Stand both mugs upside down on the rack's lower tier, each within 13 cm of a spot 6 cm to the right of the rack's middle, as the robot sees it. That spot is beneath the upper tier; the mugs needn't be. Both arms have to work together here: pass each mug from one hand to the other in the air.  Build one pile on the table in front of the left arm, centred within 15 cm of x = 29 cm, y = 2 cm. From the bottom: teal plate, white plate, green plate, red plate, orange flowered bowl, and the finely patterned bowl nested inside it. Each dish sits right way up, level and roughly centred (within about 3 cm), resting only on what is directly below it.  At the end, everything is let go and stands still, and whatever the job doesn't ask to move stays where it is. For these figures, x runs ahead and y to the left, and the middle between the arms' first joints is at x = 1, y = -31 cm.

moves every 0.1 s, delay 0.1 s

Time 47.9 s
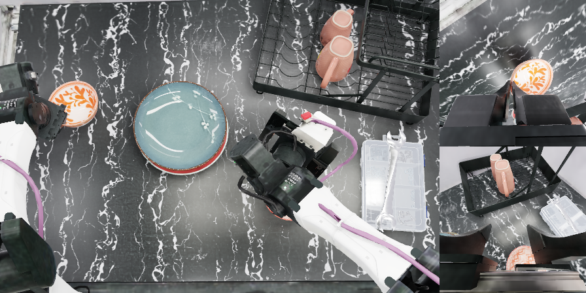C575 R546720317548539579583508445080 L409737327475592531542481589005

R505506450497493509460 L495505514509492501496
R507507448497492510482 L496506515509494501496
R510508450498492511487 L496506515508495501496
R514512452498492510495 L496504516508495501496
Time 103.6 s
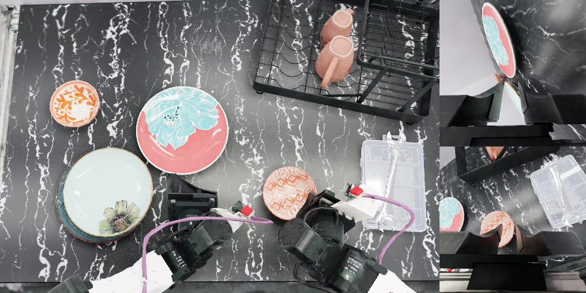C575 R554729286523552582587525459035 L479744295500554584496584446035

L506506506502504497500
L506503504502504497500
L506500503502503497500
L505499501502503498500
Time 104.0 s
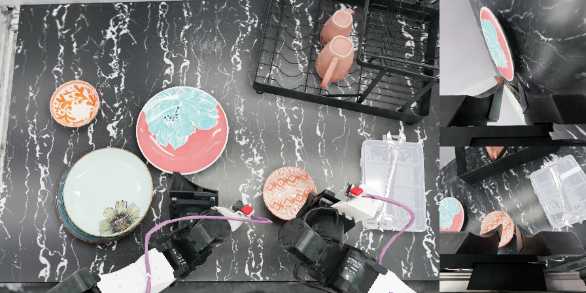C575 R554729286523552582587525459035 L479746296502554584496584446035

L504499501502502498500
L503500501502502498500
L503500501502502498500
L503500500
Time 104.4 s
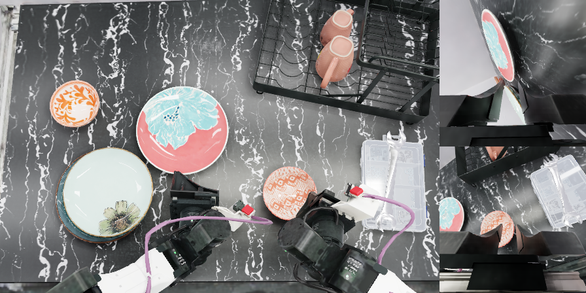C575 R554729286523552582587525459035 L480746296503553584496584447035

L502499500
L502499500
hold
hold
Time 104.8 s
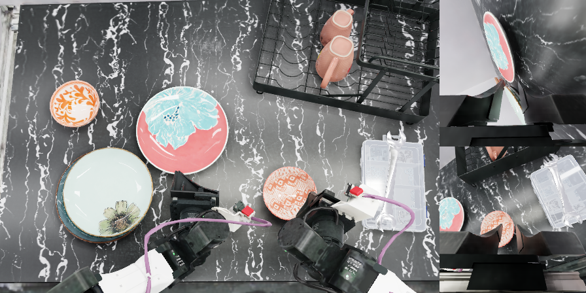C575 R554729286523552582587525459035 L480745296504552585497585448035

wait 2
L501504505
L502508510
L502510515
L503508520
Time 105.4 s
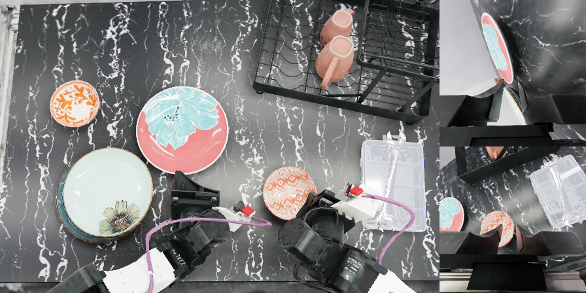C575 R554729286523552582587525459035 L480749297503554584495584446035

L505502523
L509498525503500497500
L511497526503501496500
L511497525503501496500
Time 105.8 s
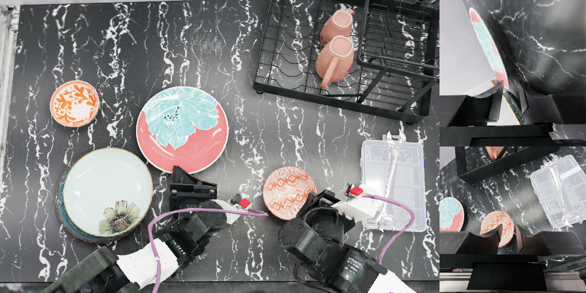C575 R554729286523552582587525459035 L479752302502555584494584446035

L509497519503501497500
L508497512502501497500
L507498506501501498494
L506500504500501498494
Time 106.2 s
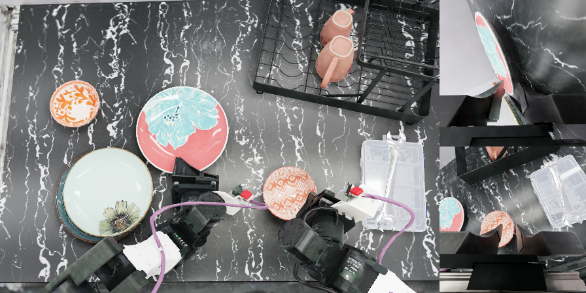C575 R554729286523552582587525459035 L480752305503553585495585447035

L505499504500500498465
L505498504501500498469
L504497504501500498481
L504496505501499498494
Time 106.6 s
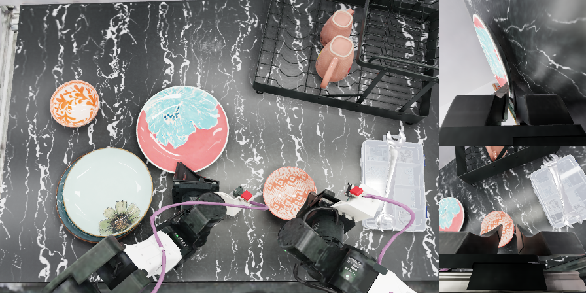C575 R554729286523552582587525459035 L480753305504554584495584446007

L504496505501499498494
L504496505501499498494
L504496505
L504496504
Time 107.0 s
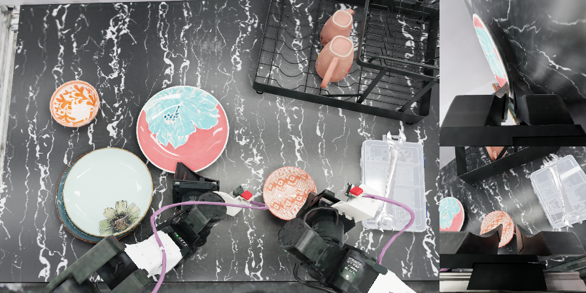C575 R554729286523552582587525459035 L481753305504554584495584446007

L502480504502496496494
L499464503503492494494
L489449500503485495494
L479436498505477495494
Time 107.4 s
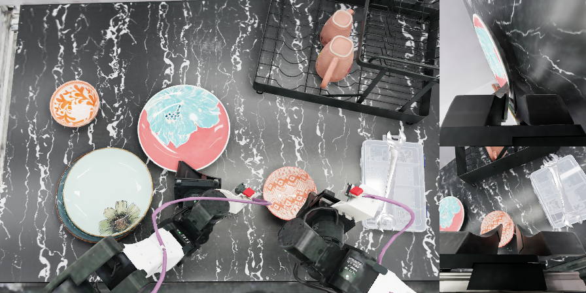C575 R554729286523552582587525459035 L481750306502556583498583444007

L469441488506473496494
L460448479508471498494
L455458471509471501494
L454463466509473503494
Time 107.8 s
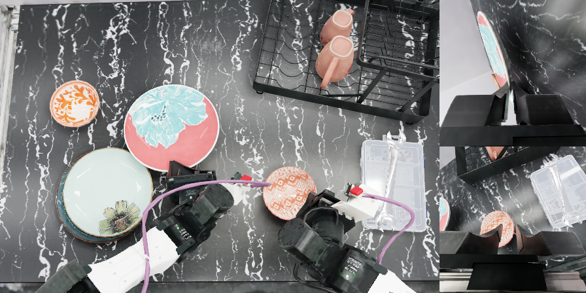C575 R554729286523552582587525459035 L475740301489560580512580441007

L455464465510474503494
L455462465512474502494
L461464474513477503494
L462469472513479504494
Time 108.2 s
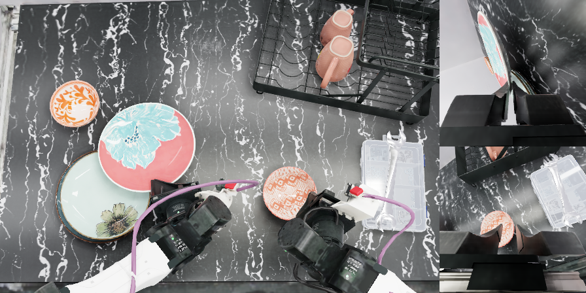C575 R554729286523552582587525459035 L465738291476562575523579442007

L463473470513481505494
L462474467513482506494
L466475474513485506494
L467481476512488508494
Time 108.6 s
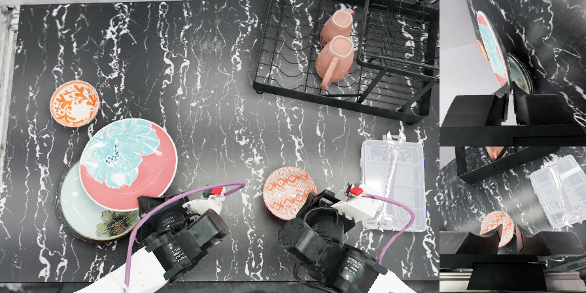C575 R554729286523552582587525459035 L460736282468562571532578446007

L469485479512492509494
L471487480512494510494
L471488482511496511494
L472488485511496511494
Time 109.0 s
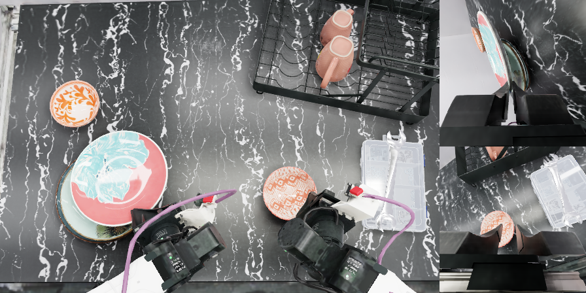C575 R554729286523552582587525459035 L457738277465562570537578450007

L474486489511497512494
L476485491511498511494
L476485492510498512494
L476485492510499512494
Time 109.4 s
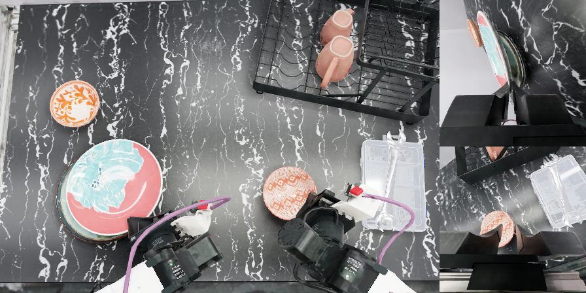C575 R554729286523552582587525459035 L455739273464561570539578451007

L476485492509499513494
L477484494509500513494
L478483497509500513494
L479483499509500513494
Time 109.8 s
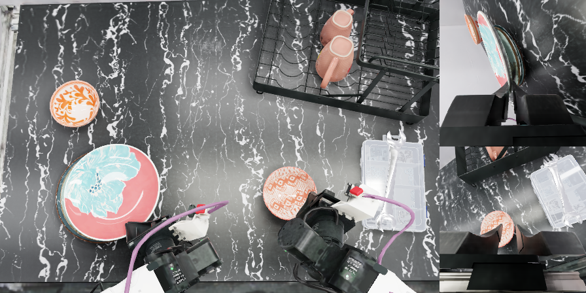C575 R554729286523552582587525459035 L454740271463561570540578452007

L480482500509501513494
L481482500509501513494
L481481501509502514494
L481481502509502513494
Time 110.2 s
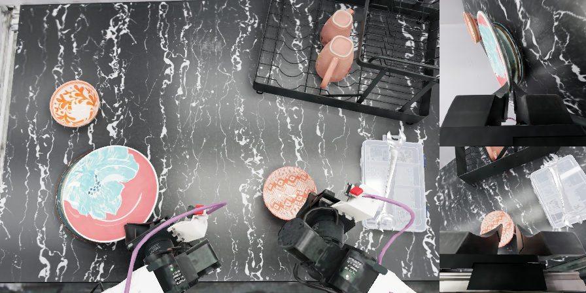C575 R554729286523552582587525459035 L453740270462561569539578452007

L484480505509501512494
L488480507510501510494
L493483508509501509494
L496486508508501507494
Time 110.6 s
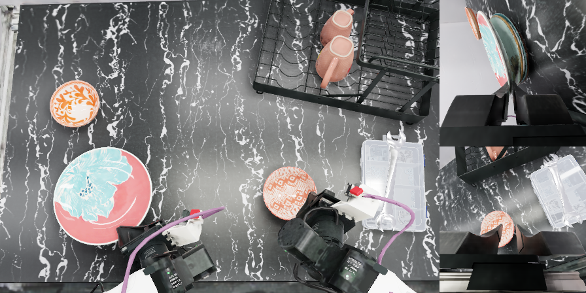C575 R554729286523552582587525459035 L450738270459557571534582453007

L498489507507501505494
L500492506506501503494
L501495504504500502494
L501497503
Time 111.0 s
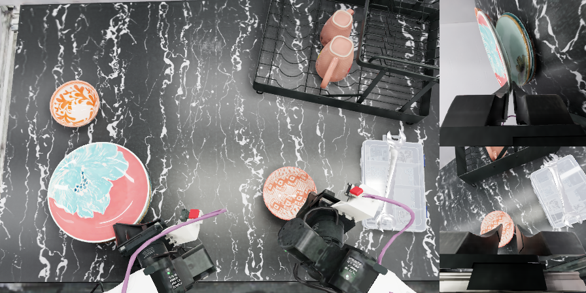C575 R554729286523552582587525459035 L449736271457552574530585458007

L501500502
L502500501
hold
hold
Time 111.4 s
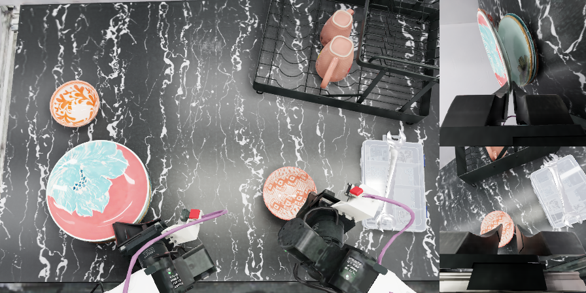C575 R554729286523552582587526459035 L449735271456551574529586458007

hold
hold
hold
hold
hold
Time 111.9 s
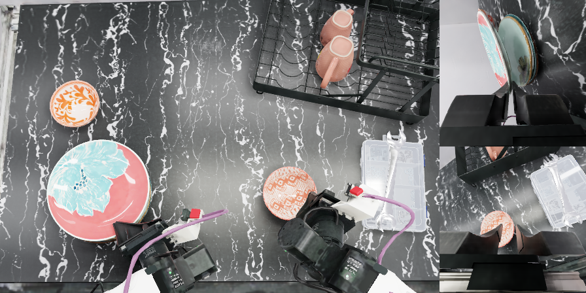C575 R554729286523552582587526459035 L449735272457551574529586459007

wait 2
L492514497499501501494
L485526494499502502494
L485530494499502502494
L488528495498502503494
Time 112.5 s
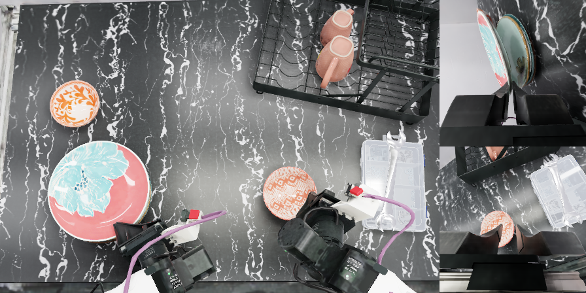C575 R554729286523552582587526459035 L446740270456551574529586458007

L498516499
L501510501
L498506500
L496505499
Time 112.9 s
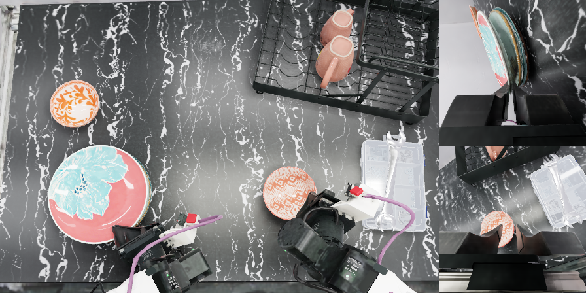C575 R554729286523552582587526459035 L447743270457551575529586459007

L503501505498502503514
L511498512498502504514
L511499511498502503513
L511503507497501499500
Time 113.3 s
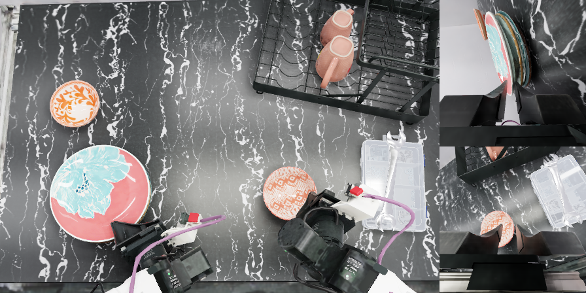C575 R554729286523552582587526459035 L448741273456547576523588459020

L512501492496501497500
L515499479495500497500
L521498468495500497500
L520502461495499496500
